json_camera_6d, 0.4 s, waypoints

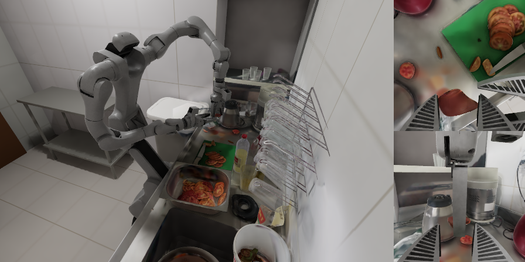R 102 -98 1310, 75 -21 63, 65 42 -64, 57. L 143 -114 1331, 0 82 57, -81 33 -49, 68. Camera 878, 0 -83 -56
{"right": {"position": [0.102, -0.098, 1.310], "rotation": [0.128, -0.884, -0.450, 0.647, 0.418, -0.637], "gripper": 0.057}, "left": {"position": [0.143, -0.114, 1.331], "rotation": [0.589, 0.458, -0.666, -0.808, 0.332, -0.486], "gripper": 0.068}}

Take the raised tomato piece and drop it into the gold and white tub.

{"right": {"position": [0.142, -0.110, 1.339], "rotation": [0.126, -0.885, -0.449, 0.643, 0.417, -0.643], "gripper": 0.057}, "left": {"position": [0.143, -0.114, 1.331], "rotation": [0.589, 0.459, -0.665, -0.808, 0.331, -0.487], "gripper": 0.067}}
